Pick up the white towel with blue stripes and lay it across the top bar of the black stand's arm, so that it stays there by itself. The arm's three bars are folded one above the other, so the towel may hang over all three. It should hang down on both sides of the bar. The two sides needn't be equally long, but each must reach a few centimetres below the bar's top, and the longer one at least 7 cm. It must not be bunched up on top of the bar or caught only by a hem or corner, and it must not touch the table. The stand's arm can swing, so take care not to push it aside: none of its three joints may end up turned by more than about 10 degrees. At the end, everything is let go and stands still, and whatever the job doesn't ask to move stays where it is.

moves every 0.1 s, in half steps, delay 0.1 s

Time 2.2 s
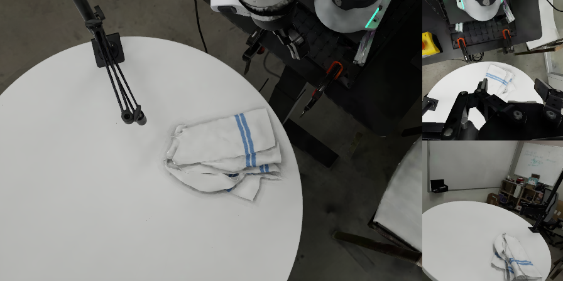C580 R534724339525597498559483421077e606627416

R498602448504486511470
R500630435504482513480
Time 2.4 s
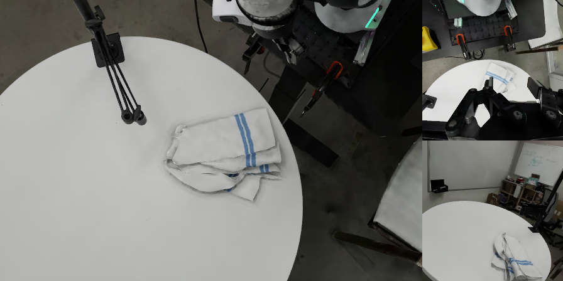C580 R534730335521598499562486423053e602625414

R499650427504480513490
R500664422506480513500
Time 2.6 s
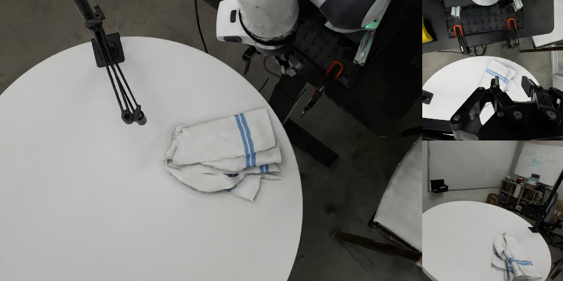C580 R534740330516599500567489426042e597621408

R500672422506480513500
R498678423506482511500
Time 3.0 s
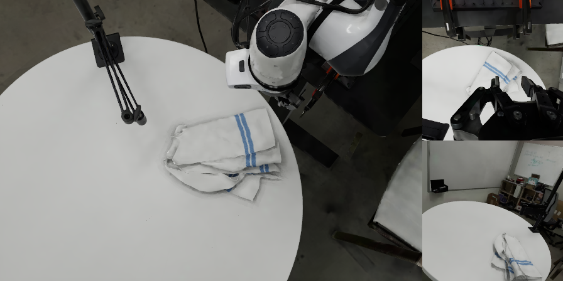C580 R534764320508600503575496434043e578617385

R496684430505486509500
R493674435504488507500
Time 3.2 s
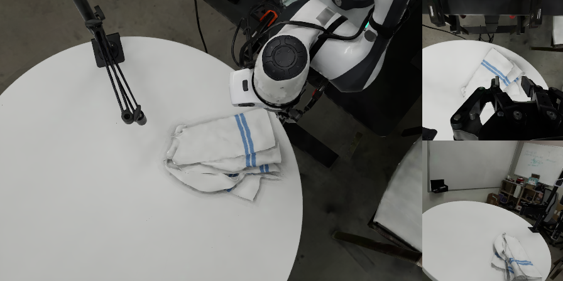C580 R535776316505600504578499437043e568619370

R491662442504492507500
R488644451504494505500
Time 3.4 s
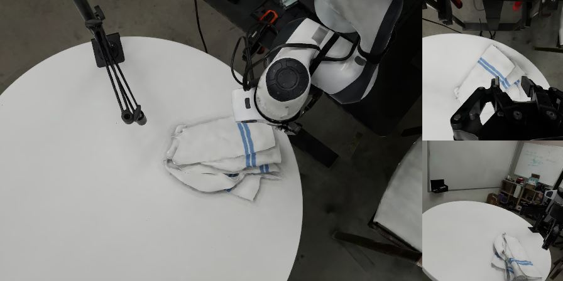C580 R535788312503600505580500440043e560625356

R485626461502496506500
R485604467502498506500
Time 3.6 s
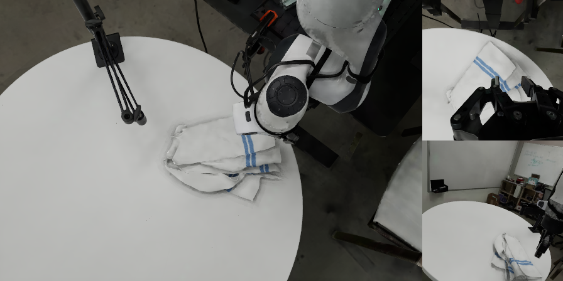C580 R535798310502600506581501441043e555631346

R485590473500498506500
R487558479
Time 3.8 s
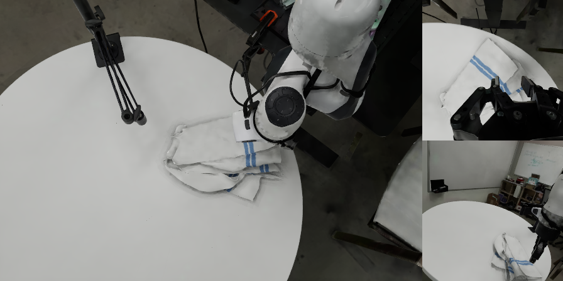C580 R535804309502600506581502442043e553637339

R488534483
R487514487
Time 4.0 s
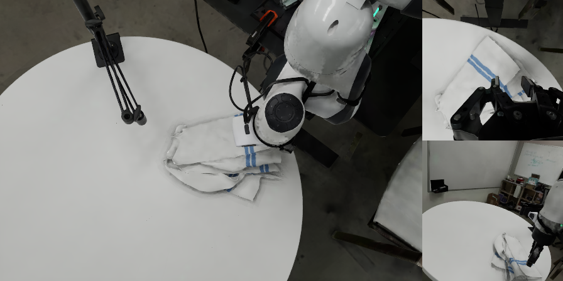C580 R535808308501600506582503442043e552640335

R488502489
R489498491
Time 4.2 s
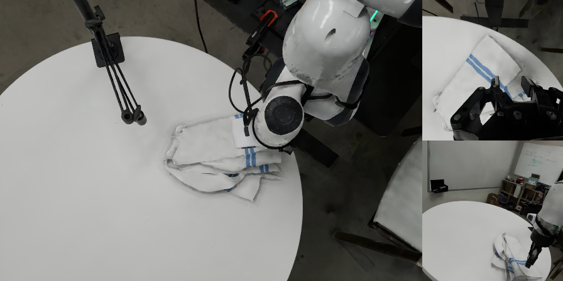C580 R535809308501600506582503442043e551641334

R491496492
R494498496
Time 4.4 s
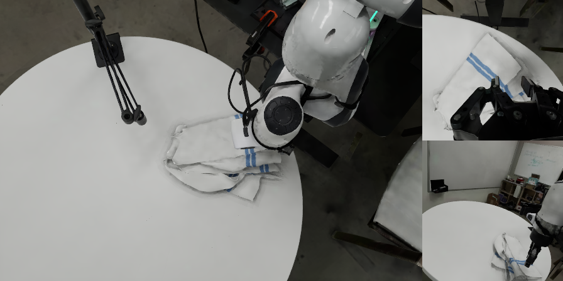C580 R534809307500600506581503442043e552641334

R497498497
hold
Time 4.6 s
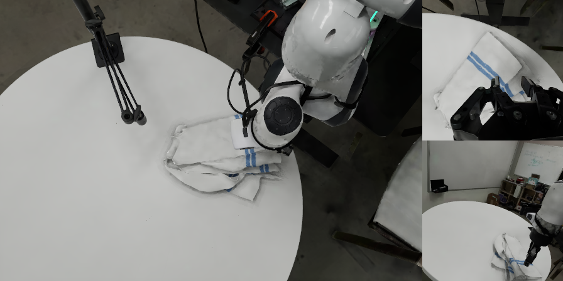C580 R533809307500600506581504442043e552641334

hold
hold
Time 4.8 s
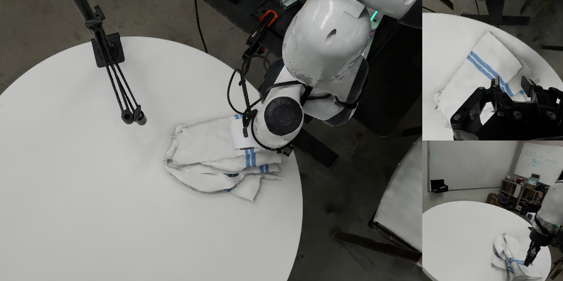C580 R533809307500600506581504442043e552641334

hold
R501522502
R499544503
R499564504
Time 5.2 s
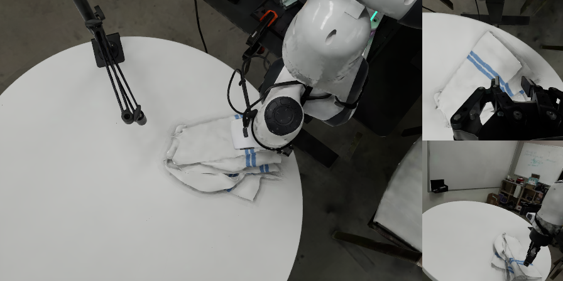C580 R533810307499600505581504442043e551643333

R499578504
R499578503
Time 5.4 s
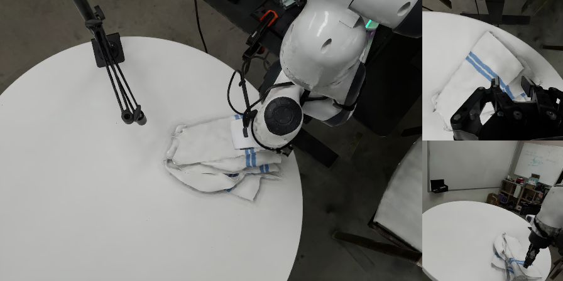C580 R534814307499600505581504442043e550646330

R497572499
R497562497
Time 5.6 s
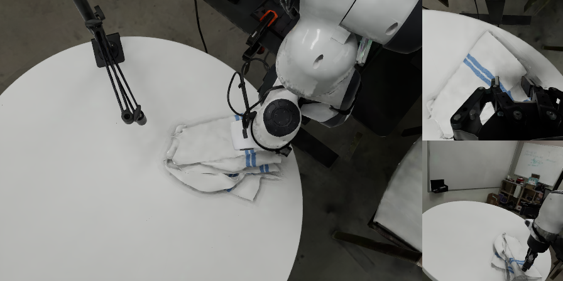C580 R534819308499600506581504442043e549650327

R497554497
R497544499
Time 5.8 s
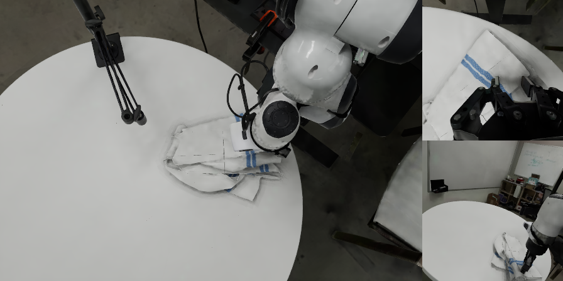C580 R533821307499600505582504442043e548653326

R499536498
R499530498502500499460
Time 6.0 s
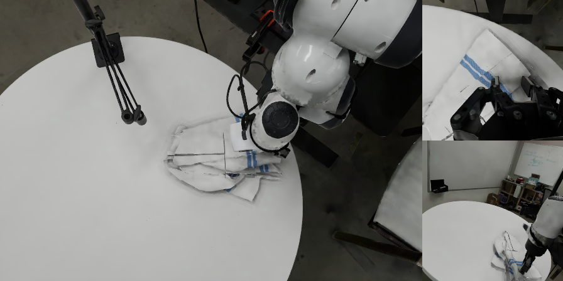C580 R533822307499600505581504442043e548654325

R499530498502500499460
R500530500502500499460
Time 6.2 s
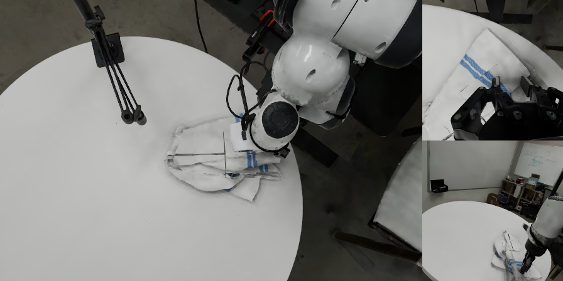C580 R533822307499600505582504442031e548654325

R499530503501500497470
R498530507501502497480
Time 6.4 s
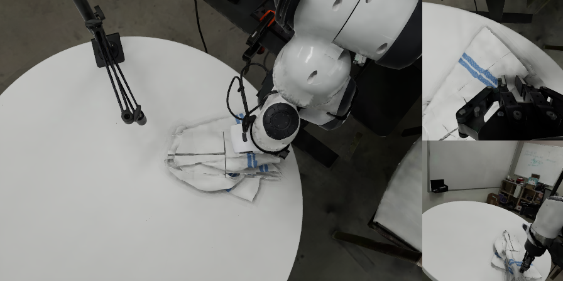C580 R533822306499600505582504443011e548654325

R501528508503502497489
R502526508501502497491
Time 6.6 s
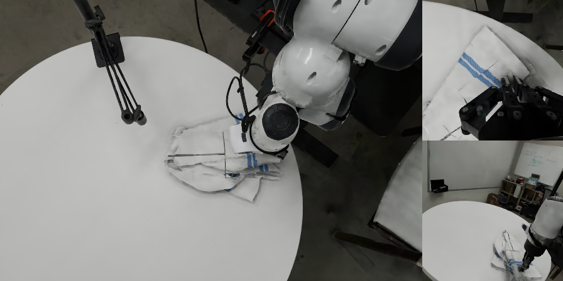C580 R533822306499600505582504442009e548654325

R502526508503500497491
R502526508503500497491
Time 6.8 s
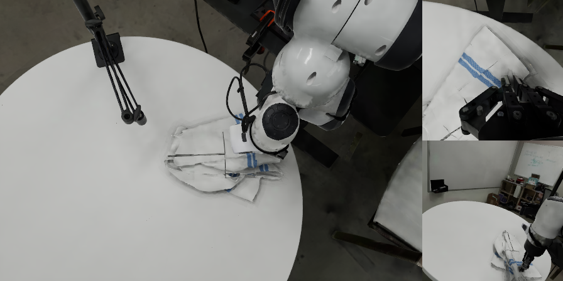C580 R533822306499600505582504442009e548654325

R502526508
R502526508
R502526508
R502526508
R502526508
R502526508
R502526508
R502526508
R502526508
R502526508
R502526508
R502526508
R498518507503500478491
R496510508503498459491
R488488508503498444491
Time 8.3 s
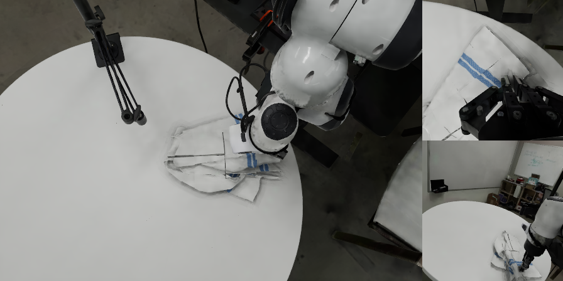C580 R533822306501600505581502442009e545654327

R480466509502498436491
R467432509500498454491
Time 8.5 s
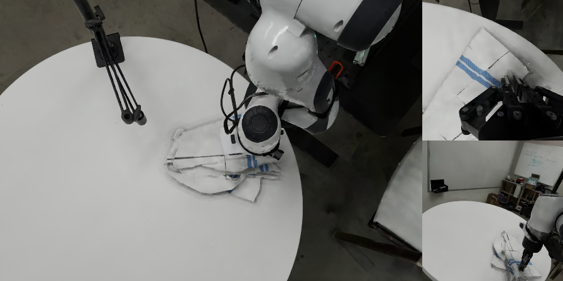C580 R532821306518598507580489441009e531653338

R459402505498498473492
R457366491498492494492
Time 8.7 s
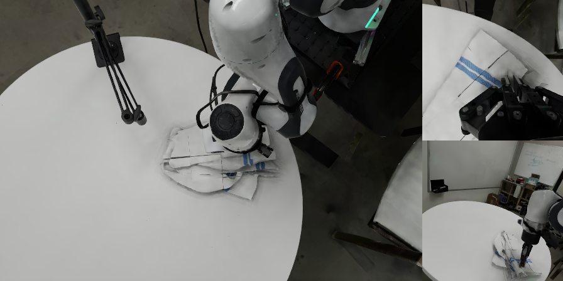C580 R527817308527596505577481439009e524651349

R457338478501486508492
R451320467502482514492
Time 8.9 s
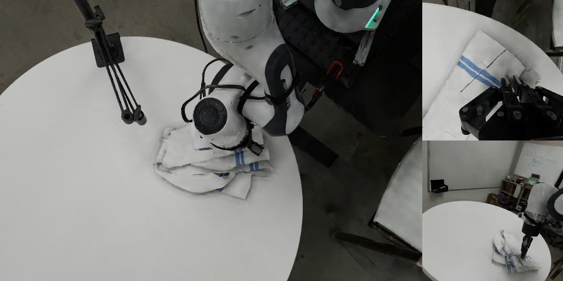C580 R523811306527596504578481440009e525648353

R446312469502482518492
R440314471501482516492
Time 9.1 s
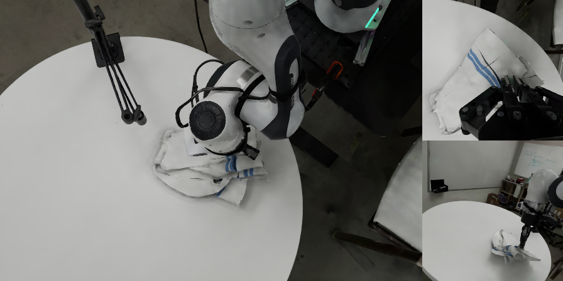C580 R517797301520598505582486444009e533638357

R436322471501482515492
R427334463501480515492
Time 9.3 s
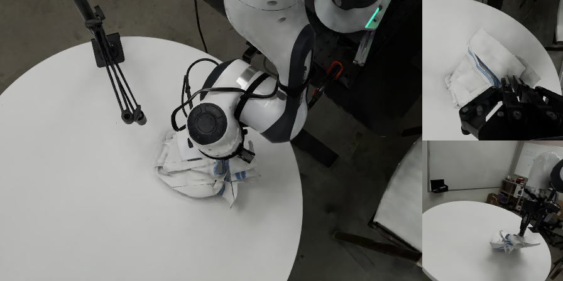C580 R511784297514599506584491447009e541631360

R417346453500478513492
R407362442499476515492
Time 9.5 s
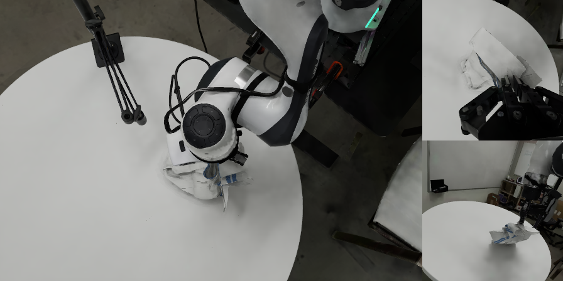C580 R506775295509599506586495450009e545628361

R400378432499474515492
R391396424499472517492
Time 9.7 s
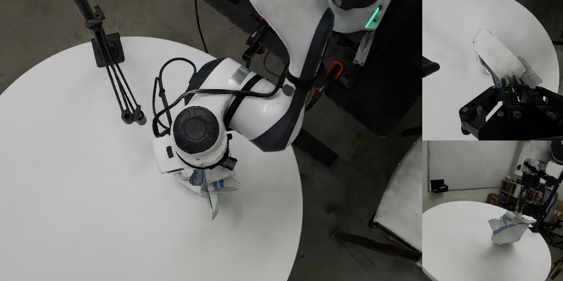C580 R496762289502600505589500455009e549626363

R385412418499472517492
R387432419499472517492
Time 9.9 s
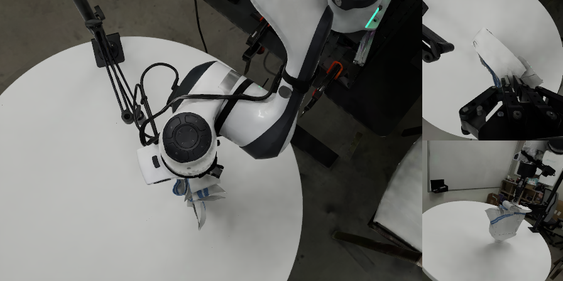C580 R487754283495600504591506460009e549626363

R392452420499474515492
R405470428499476511492
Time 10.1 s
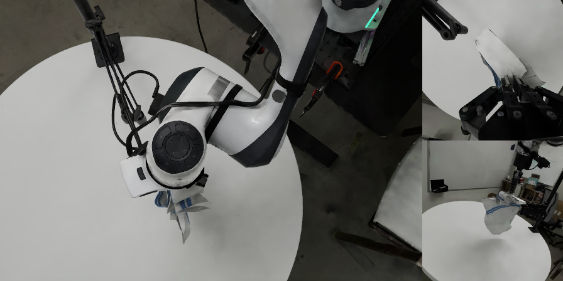C580 R481750278490599502592510463009e547627362

R413482434499478509492
R427488444500480506492
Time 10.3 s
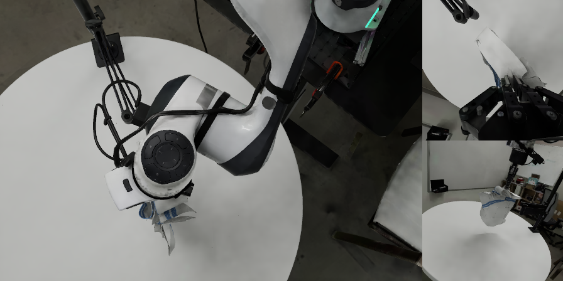C580 R472747272484599500594515468009e544629359

R435490450500482506492
R457494464501486504492
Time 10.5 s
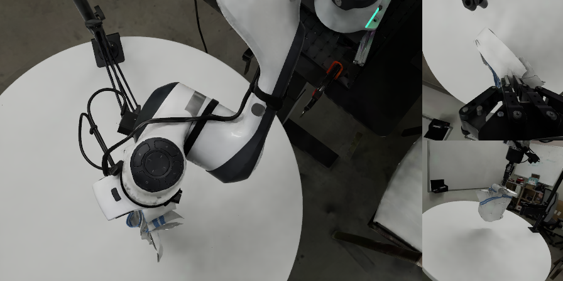C580 R467746269482598498594517471009e542631358

R475496476502490499492
R489498487503492497492
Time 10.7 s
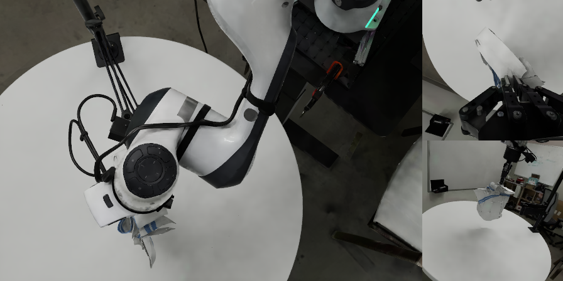C580 R464746267480598498594518472009e540633357

R496498495503492497492
R499498498505492496492
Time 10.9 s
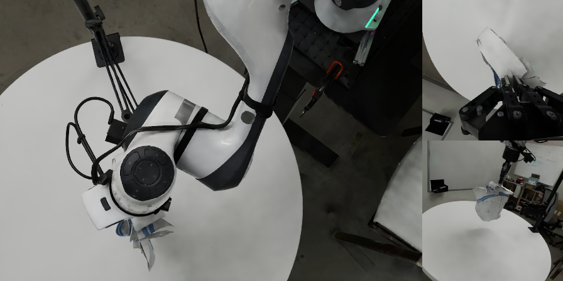C580 R464746266480598497594518472009e540633356

R500498500505494496492
R501498497503496497492
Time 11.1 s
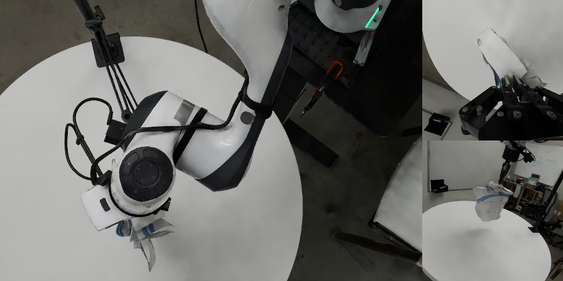C580 R464746266481598498595518474009e539633356

hold
hold
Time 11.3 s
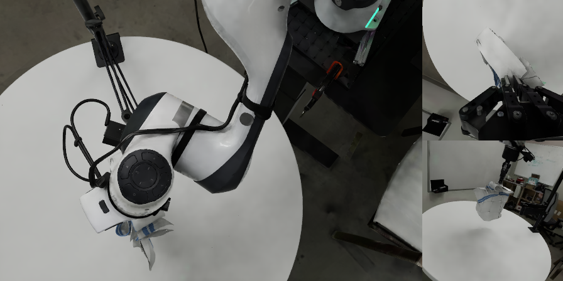C580 R464745266481598499595518475009e539634356

hold
hold
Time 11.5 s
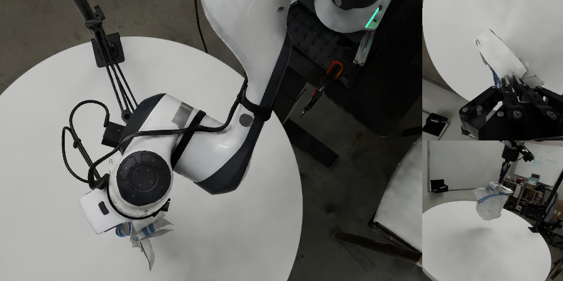C580 R464746266481598499595518476009e539634356

hold
hold
